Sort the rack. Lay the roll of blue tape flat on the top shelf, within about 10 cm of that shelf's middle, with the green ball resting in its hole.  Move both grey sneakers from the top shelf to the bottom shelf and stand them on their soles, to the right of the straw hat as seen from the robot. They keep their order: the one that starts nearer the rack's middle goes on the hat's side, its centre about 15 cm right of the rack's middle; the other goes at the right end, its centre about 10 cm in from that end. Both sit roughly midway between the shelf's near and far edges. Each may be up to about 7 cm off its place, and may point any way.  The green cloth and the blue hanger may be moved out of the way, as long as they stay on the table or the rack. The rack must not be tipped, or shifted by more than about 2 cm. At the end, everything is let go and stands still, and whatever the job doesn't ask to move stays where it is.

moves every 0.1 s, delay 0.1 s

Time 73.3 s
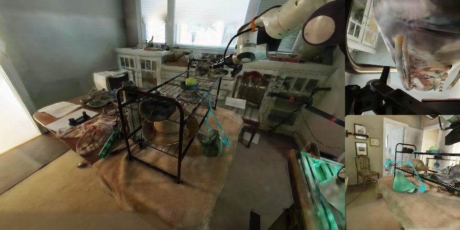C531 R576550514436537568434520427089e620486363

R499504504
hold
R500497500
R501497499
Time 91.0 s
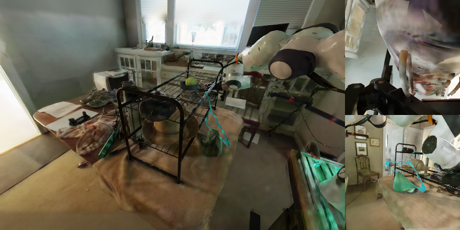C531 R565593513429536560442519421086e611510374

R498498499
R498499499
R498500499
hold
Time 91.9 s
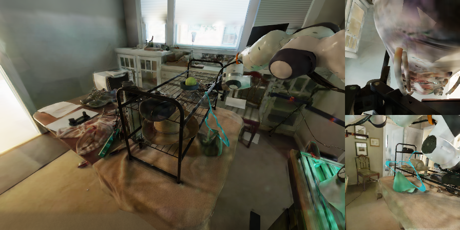C531 R564593512429536560443519420089e611509373

R530484475
R534479469
R535477465
R534478463
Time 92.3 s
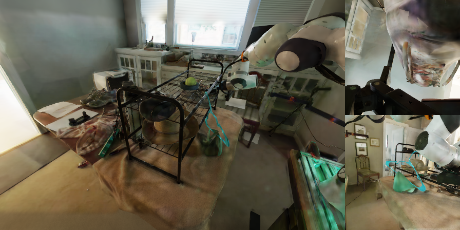C531 R573591508431537562441520422089e613502370

R534479461499497502500
R535479461500497502500
R534479462500498502500
R535479463
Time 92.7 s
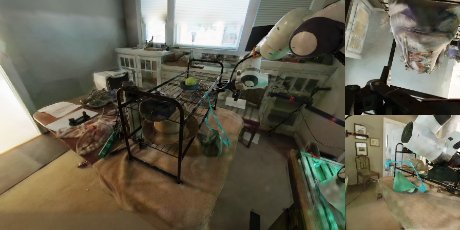C531 R583586498431537562441520422089e617491365

R534478464
R532479466500497502500
R524481475501497502500
R520482479501498502500
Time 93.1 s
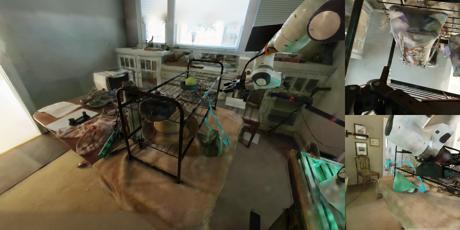C531 R593583489430538561441520421089e623482360

R517484483
R516486485
R515486488
R513486491
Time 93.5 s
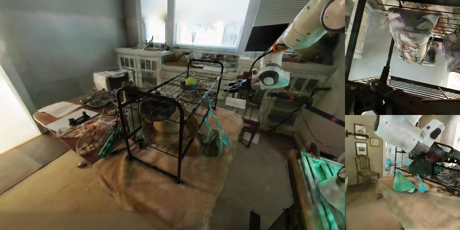C531 R598581483430538561441519421089e627477357

R512487493
R510487495
R510488496e500496494
R510487497e499497494
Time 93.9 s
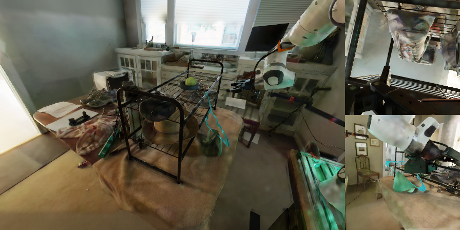C531 R601580480430538561441519421089e629475355

R509488498
R507489500
R505490502
R504490504
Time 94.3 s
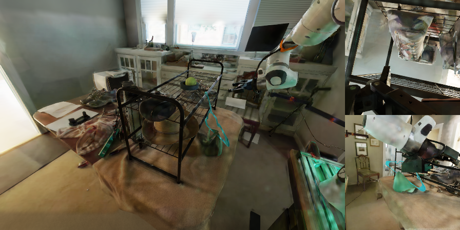C531 R603579478430538561442519421089e629474354

R503490504
R503489505
R503489505
R503491505
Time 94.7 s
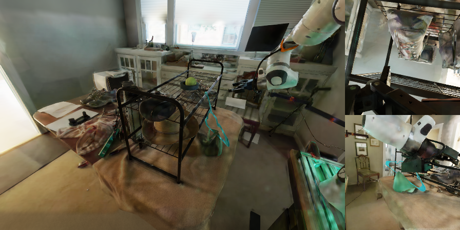C531 R603579478430537561442519421089e629474354

R502494504
R500497503
R499499503
R498500502
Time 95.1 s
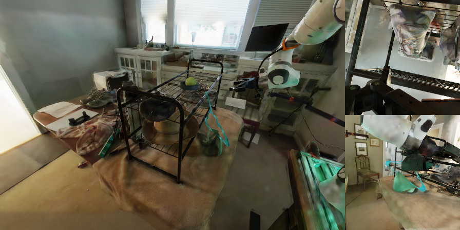C531 R604577478429536561443520421089e630473354

R499500502
R499501503
R500501502
R501502502
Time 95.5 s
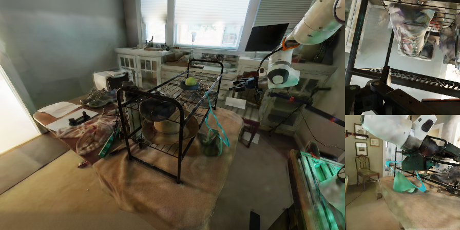C531 R604576479429536560442519421089e630473353

R501502502
R501502501
R501502501
R501503501
R501503501
R501503501
R501502501
R501502501
hold
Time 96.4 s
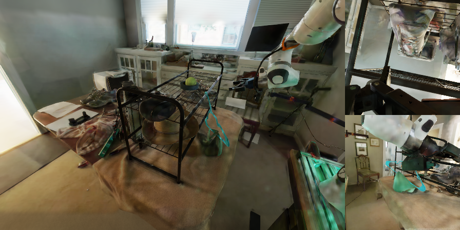C531 R604577479429536560443519420089e630474354

hold
hold
hold
hold
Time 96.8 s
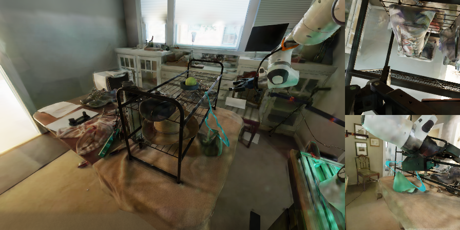C531 R604577479429536560443519420089e629474354

hold
hold
hold
hold
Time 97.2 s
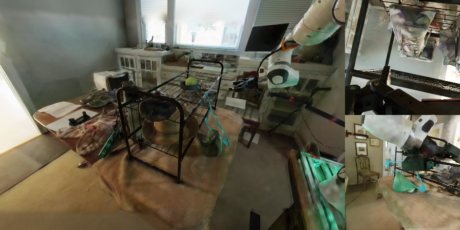C531 R604577479429536560443519420089e629474354

hold
hold
hold
hold
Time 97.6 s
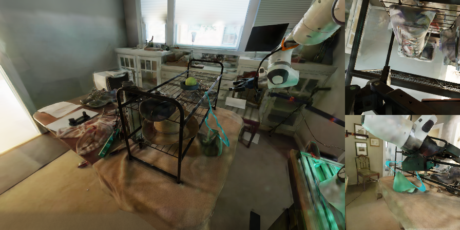C531 R604577479429536560443519421089e629474354

done
